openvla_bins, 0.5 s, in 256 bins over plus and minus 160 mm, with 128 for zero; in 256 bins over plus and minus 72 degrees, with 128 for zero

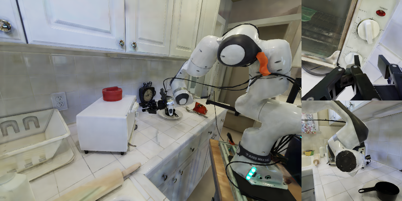R -51 58 882, -97 20 11, -4 -60 80, 35. Camera 447, 5 -95 -32

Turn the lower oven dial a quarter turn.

117 155 137 108 136 120 103
